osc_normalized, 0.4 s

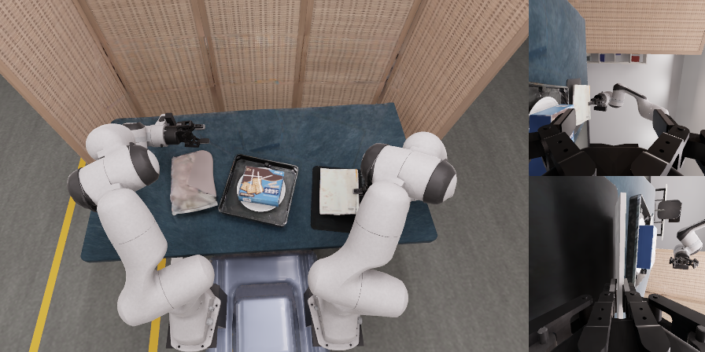R 407 -384 68, 12 93 -35, 3 35 94, 6. L 600 224 215, 2 -100 1, 0 1 100, 85. Camera -126 -23 1209, 47 1 -88, -1 -100 -2

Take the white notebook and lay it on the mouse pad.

[-0.001, 0.002, -0.018, 0.005, 0.004, -0.002, 1.00, 0.001, -0.002, 0.000, -0.004, 0.001, 0.004, -1.00]
